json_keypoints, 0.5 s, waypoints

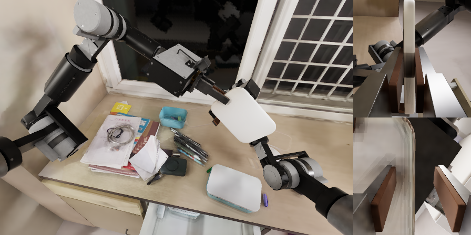R 443 -115 333, -84 50 21, 16 59 -79, 30. L 442 -106 399, -42 -83 -38, -91 40 13, 7. Base. Camera 134 2 629, 72 0 -69, 0 -100 0
{"right": {"points": [543.5, -175.2, 307.7, 438.8, -129.9, 352.5, 446.7, -100.1, 312.8]}, "left": {"points": [492.3, -6.8, 443.9, 429.6, -100.5, 400.5, 454.5, -111.5, 397.1]}, "base": [0.0, 0.0, 0.000]}

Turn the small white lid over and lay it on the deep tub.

{"right": {"points": [606.8, -276.5, 285.5, 501.6, -232.0, 329.6, 509.1, -202.9, 290.9]}, "left": {"points": [492.4, -6.9, 443.9, 433.0, -102.0, 400.0, 451.2, -110.1, 397.5]}}
